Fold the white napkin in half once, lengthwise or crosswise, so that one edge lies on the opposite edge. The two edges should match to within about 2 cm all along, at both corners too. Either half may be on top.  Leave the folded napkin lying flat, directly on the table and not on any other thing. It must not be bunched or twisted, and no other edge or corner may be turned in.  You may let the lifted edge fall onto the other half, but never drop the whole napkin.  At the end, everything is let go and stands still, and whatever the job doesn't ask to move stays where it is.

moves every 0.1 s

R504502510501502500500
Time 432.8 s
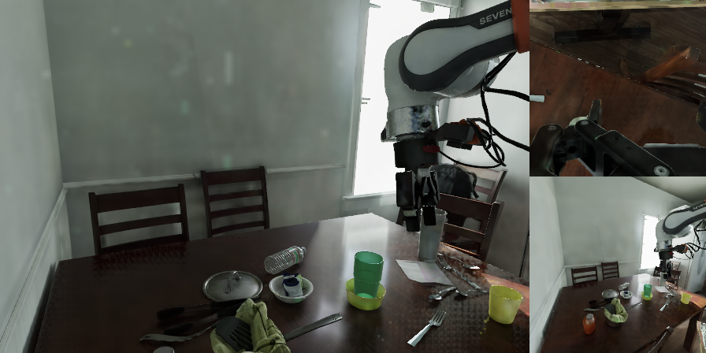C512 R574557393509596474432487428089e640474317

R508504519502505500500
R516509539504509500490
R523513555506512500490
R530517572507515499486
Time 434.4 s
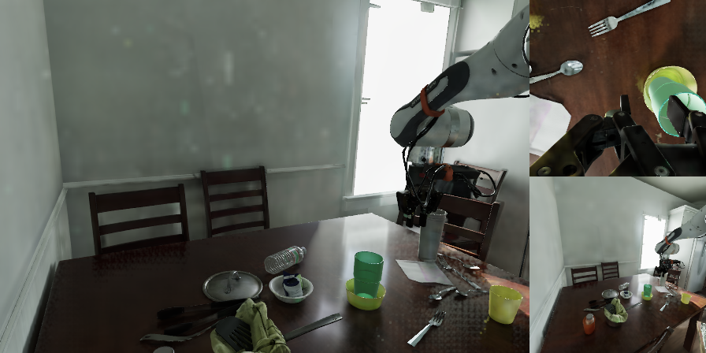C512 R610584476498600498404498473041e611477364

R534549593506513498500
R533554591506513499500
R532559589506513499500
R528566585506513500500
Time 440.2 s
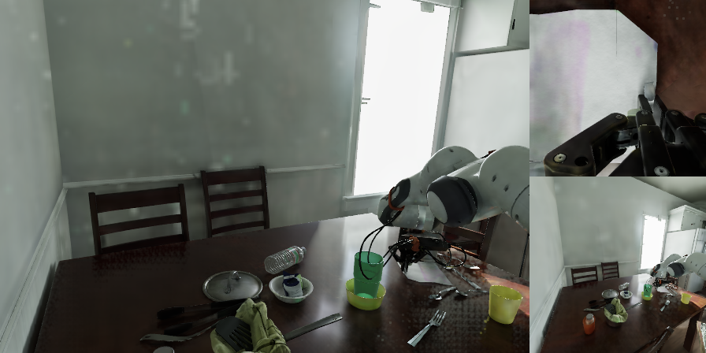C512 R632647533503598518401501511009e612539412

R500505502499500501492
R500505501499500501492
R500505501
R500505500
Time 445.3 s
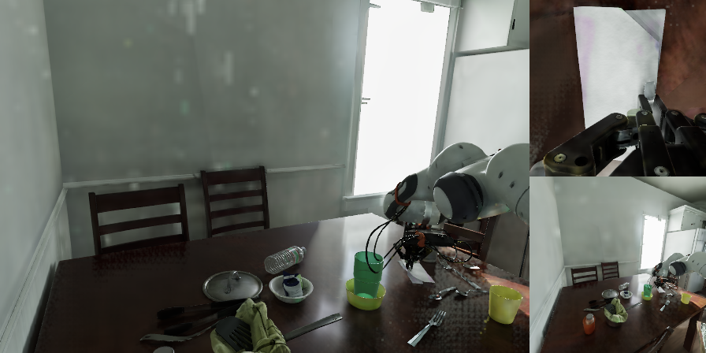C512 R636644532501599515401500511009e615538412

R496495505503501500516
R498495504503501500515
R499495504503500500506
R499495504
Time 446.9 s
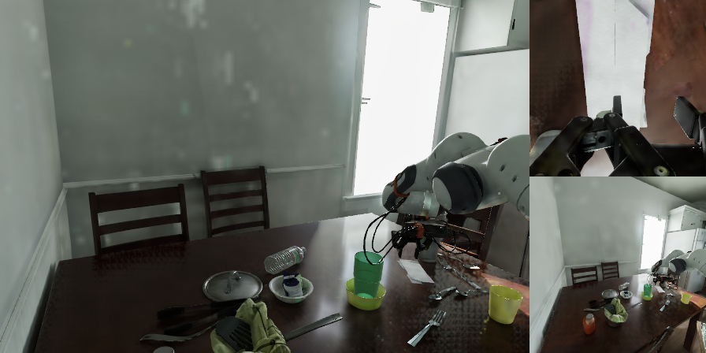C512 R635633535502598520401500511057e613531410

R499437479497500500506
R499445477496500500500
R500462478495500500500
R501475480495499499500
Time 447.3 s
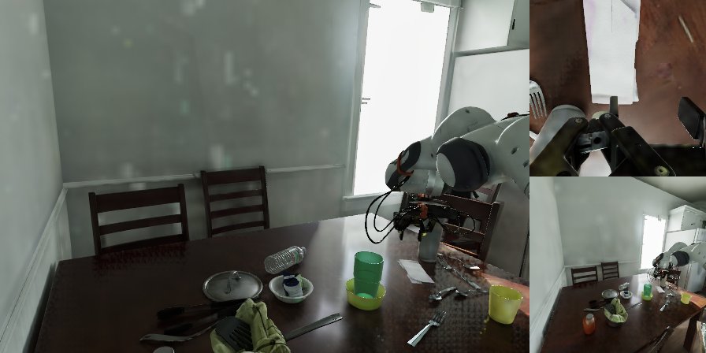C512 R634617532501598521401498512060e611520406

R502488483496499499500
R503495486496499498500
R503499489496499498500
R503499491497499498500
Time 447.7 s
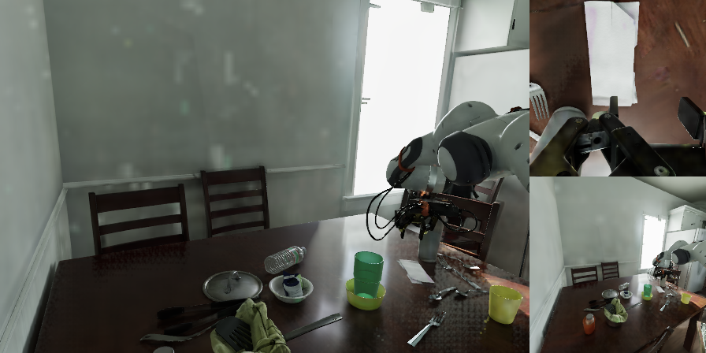C512 R634616530501598520401498512060e611517405

R502497492497499498500
R503497493497499498500
R502496494
R501496495
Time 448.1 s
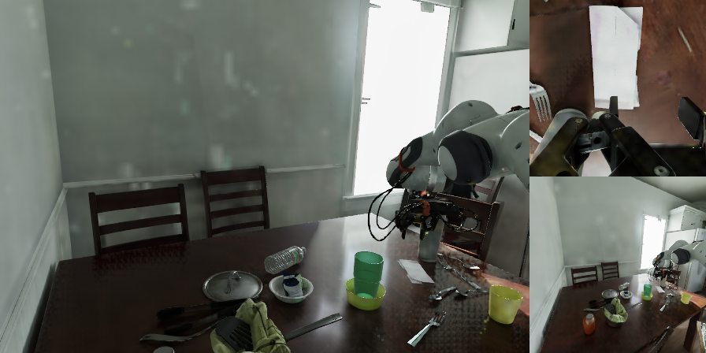C512 R634615529502598518401500510060e611517405

R500497497
R500499498
hold
hold
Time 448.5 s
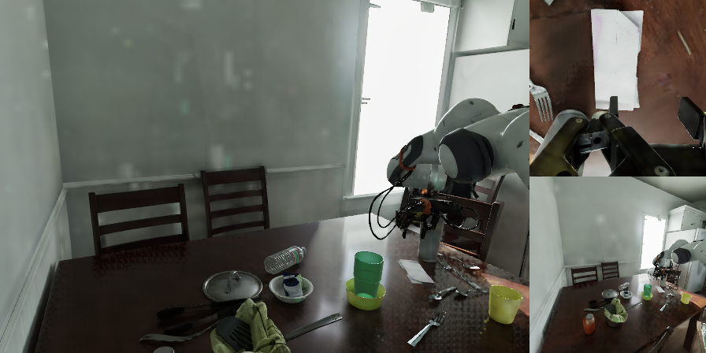C512 R634614528502599517401500510060e611516404

hold
hold
hold
hold
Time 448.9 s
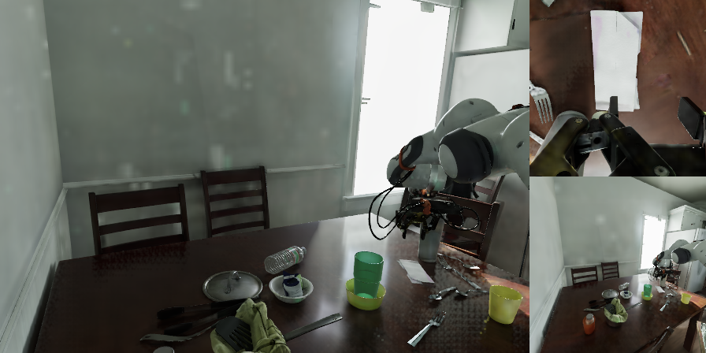C512 R634615528502599517401500511060e611516404

hold
hold
hold
hold
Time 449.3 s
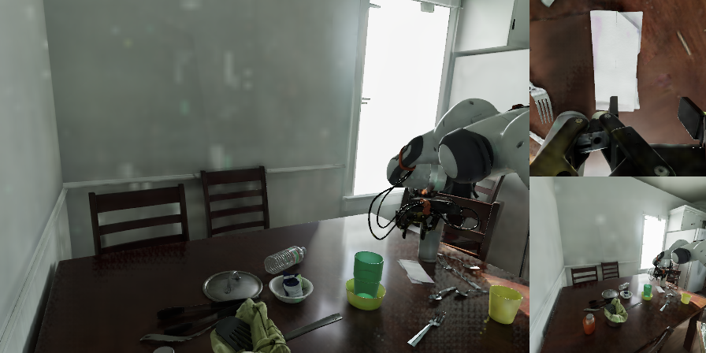C512 R634615528502599517401500511060e611516404

hold
hold
hold
hold
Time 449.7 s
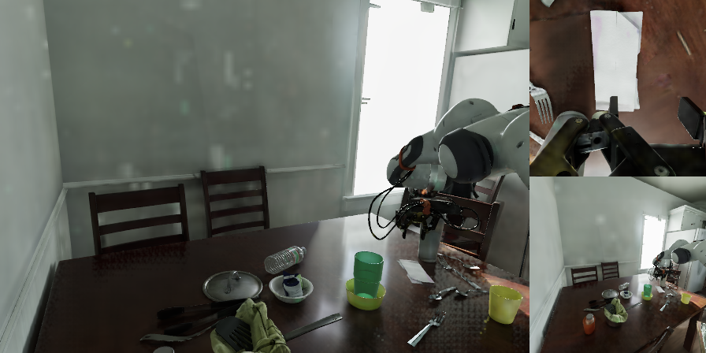C512 R634615528502599517401500511060e611516404

hold
hold
hold
hold
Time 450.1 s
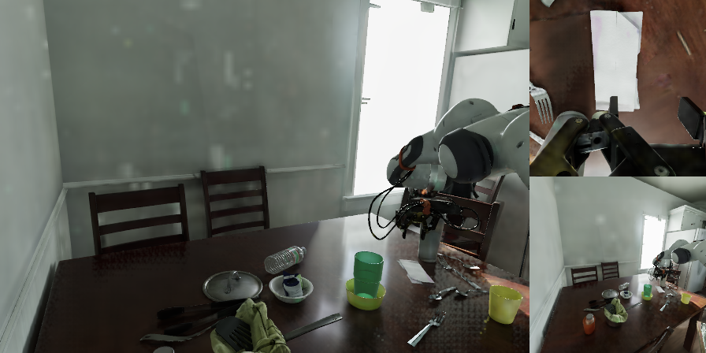C512 R634615528502599517401500511060e611516404

done
